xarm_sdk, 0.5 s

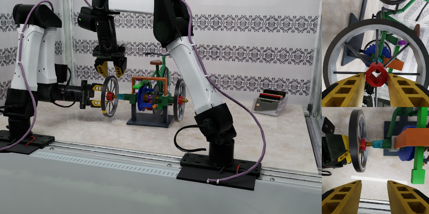R 205 90 186, 34 4 -94, 10 -100 -1, 36. L 267 144 93, 40 -91 -10, 24 0 97, 29. Camera -865 -412 398, 92 29 -27, 30 -95 1
right.set_servo_cartesian([205.4, 89.5, 185.6, -179.3, -19.8, 5.4])
right.set_gripper_position(327)
left.set_servo_cartesian([266.6, 144.2, 92.7, 95.9, 12.6, 25.2])
left.set_gripper_position(263)

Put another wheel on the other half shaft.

right.set_servo_cartesian([205.4, 89.5, 185.6, -179.2, -19.8, 5.4])
right.set_gripper_position(324)
left.set_servo_cartesian([268.8, 140.4, 95.0, 95.6, 12.2, 24.4])
left.set_gripper_position(0)
